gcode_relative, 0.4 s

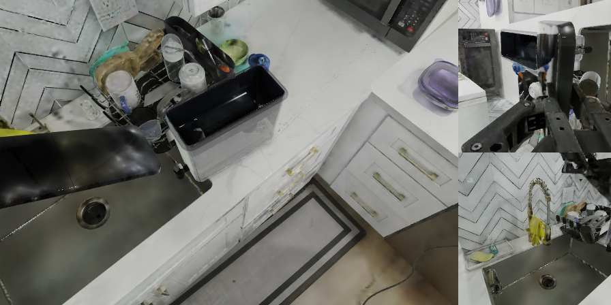R 378 381 686, 53 -62 -58, -41 41 -82, 20. Camera 253 -13 1118, 44 7 -89, 16 -99 0

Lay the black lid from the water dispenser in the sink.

G91 G1 X-31.0 Y32.8 Z-17.0 A1.5 B0.9 C-0.2 S0.5
